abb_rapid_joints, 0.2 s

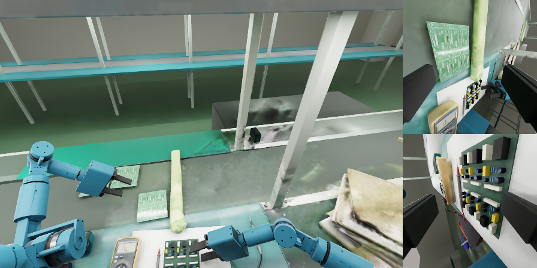R joints 123 -80 28 85 78 -45 -142, 353 14 58, -4 88 -47, 2 -47 -88, 71. L joints -125 -91 73 -79 -45 109 -13, 566 323 139, 14 -77 -62, 11 -61 79, 72. Torso joints 255. Base. Camera 56 -1 773, 81 1 -58, 0 -100 -1
T_ROB_R: MoveAbsJ [122.8,-80.0,28.2,85.0,78.0,-45.5,-142.3], vmax, fine, tool0;
T_ROB_R: g_MoveTo 71.4;
T_ROB_L: MoveAbsJ [-124.6,-90.7,72.9,-78.7,-44.6,108.8,-13.4], vmax, fine, tool0;
T_ROB_L: g_MoveTo 72.0;
Set_torso [254.6];
Set_base [0.0,0.0,0.0];

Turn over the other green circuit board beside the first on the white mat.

T_ROB_R: MoveAbsJ [122.7,-76.6,29.6,89.3,78.6,-47.2,-141.1], vmax, fine, tool0;
T_ROB_R: g_MoveTo 71.7;
Set_base [0.0,-0.1,0.0];
